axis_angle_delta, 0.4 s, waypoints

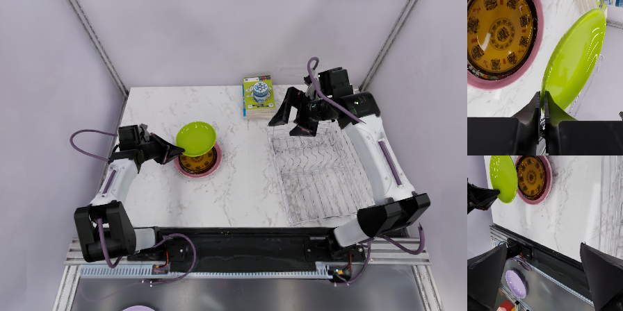R 308 -118 312, 43 59 -68, 4 -77 -64, 84. L 323 230 152, 61 -52 -60, 42 -44 80, 4. Camera -159 11 955, 49 3 -87, 0 -100 -3

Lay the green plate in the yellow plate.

right position: -0.5 0.3 -0.3; rotation: 0.22 0.48 0.85 2.4; gripper: 8.4
left position: 0.0 1.3 -3.3; rotation: 0.90 0.41 0.11 4.1; gripper: 0.0
